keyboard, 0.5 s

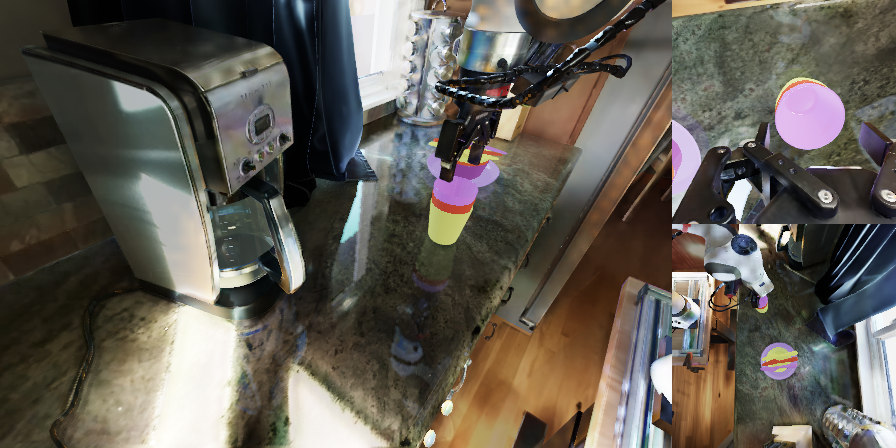R 223 270 508, 1 100 -1, -73 0 -68, 87. Camera 420, 1 61 79, 100 -2 0

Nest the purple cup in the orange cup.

> d13 r36 s11
